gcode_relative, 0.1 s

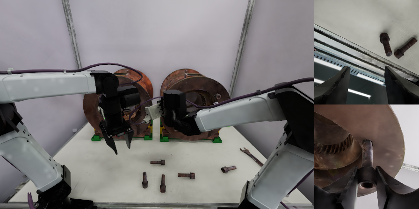R 340 -83 300, 100 5 -2, 1 34 94, 21. L 131 125 176, 15 4 -99, 64 -77 6, 44. Camera -238 -42 500, 93 8 -37, 9 -100 0

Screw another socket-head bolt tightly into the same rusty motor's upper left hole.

T1 G91 G1 X1.0 Y0.3 Z-0.1 A0.0 B0.0 C0.0 S0.0
T2 G91 G1 X0.0 Y0.0 Z0.0 A0.0 B0.0 C0.0 S44.0
